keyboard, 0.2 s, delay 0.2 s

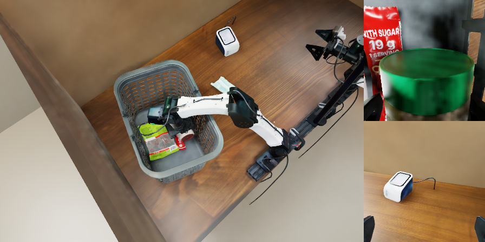R 595 988 922, -81 1 59, 59 -4 81, 101. L 5 1127 535, 17 97 19, 91 -23 35, 76. Camera 1190, 0 89 46, 100 0 0

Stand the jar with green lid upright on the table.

L> w1
